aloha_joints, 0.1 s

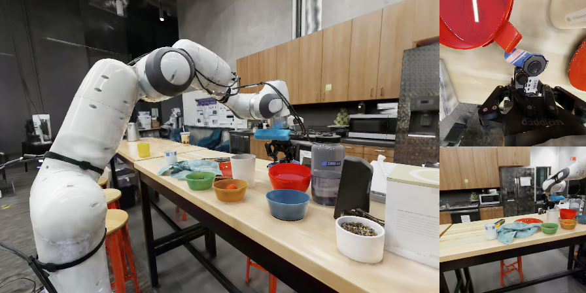R joints -17 26 -4 -86 4 123 -10, 694 -240 61, 17 -3 -99, 19 98 1, 58. Camera -179 -478 294, 84 52 -16, 52 -85 -6
[-0.294, 0.460, -0.061, -1.506, 0.077, 2.153, -0.182, 0.67]

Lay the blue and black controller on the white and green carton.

[-0.285, 0.484, -0.068, -1.335, 0.064, 1.995, -0.147, 0.21]
